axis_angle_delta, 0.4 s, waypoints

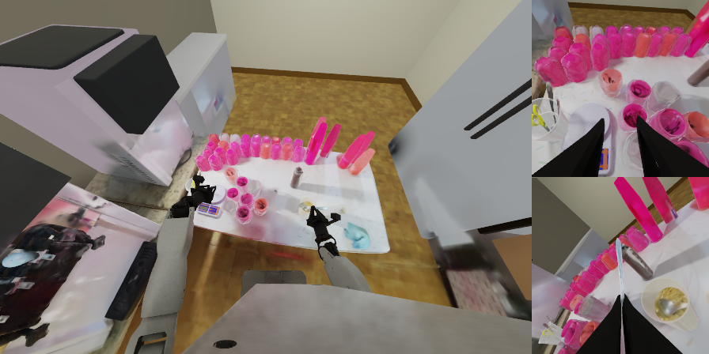R 444 -173 247, 98 11 -17, -4 -74 -67, 2. L 538 349 282, 80 -26 -53, -26 -96 9, 37. Base. Head 0 58. Camera 158 61 1002, 53 1 -85, 1 -100 0

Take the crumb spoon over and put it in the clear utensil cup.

right position: -0.3 3.0 0.3; rotation: -0.41 -0.20 0.89 23.6; gripper: 0.0
left position: -3.3 -9.7 2.7; rotation: 0.03 -0.07 -1.00 20.2; gripper: 3.8
head: 0.0 0.1
